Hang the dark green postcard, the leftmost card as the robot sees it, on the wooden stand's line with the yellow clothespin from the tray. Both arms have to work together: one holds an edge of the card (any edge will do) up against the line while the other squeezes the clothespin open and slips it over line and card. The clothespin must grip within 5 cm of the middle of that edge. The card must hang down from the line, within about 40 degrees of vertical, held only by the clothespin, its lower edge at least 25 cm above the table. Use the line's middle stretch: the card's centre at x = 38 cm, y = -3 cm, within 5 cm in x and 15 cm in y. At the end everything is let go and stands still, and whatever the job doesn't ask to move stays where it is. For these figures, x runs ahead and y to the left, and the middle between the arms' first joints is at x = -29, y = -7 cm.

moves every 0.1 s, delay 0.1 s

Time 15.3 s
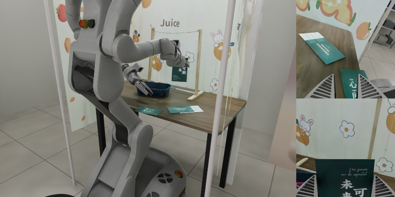C521 R553565568533535588594499465098e465520433 L503610559556550434439472426040e403508579

R531483505509507498500e512508503 L501497527523508513500
R523488503506505498500 L495498524523507514500
R517491502504503499500 L495497524523507514500
R510495501 L494497525523507514500
R505497500e507502495 L496495525523507514500
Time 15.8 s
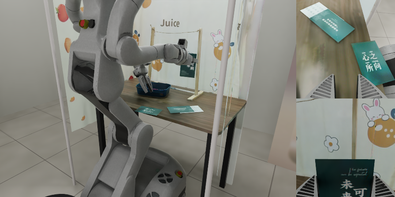C521 R562560569540526588591502458098e468522435 L500611571531584456434486427040e404495589

R502498500e507502493 L497494525523506514500
L499492523523506513500
L500491523523507513500e547481511
L503491522522507513500e557478509
L509487529524507512500
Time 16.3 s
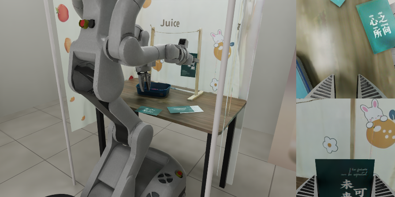C521 R563560569540526588591502458098e469523434 L495612581502600492426496432040e423489592

L510488526524507512500
L511489522523507512500
L513490520523507512500e579479470
Re504501496 L517491519514513506500e550475483
Re504501495 L524488522505520501500
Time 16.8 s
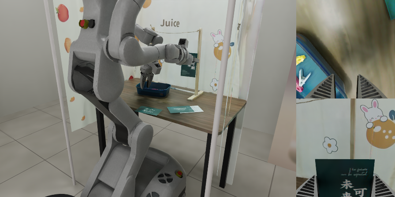C521 R563560569540526588591502458098e470523434 L496610593482594529417502445040e450480588

L518493521498524500500
L516496519495526500500
L517496520494527500500e487471516
L518496519494527500500e490470513
L523494520494527499500
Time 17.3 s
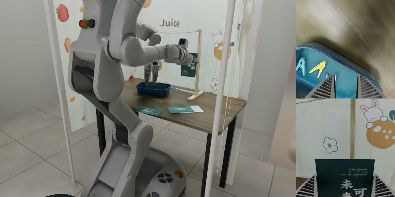C521 R563560569540526588591502458098e470523433 L505609601495596527401498489040e450469592

L523496519493527500500
L522496518493527500500
L522497518494527500500
L518498516495523500500
L516498512495520500500
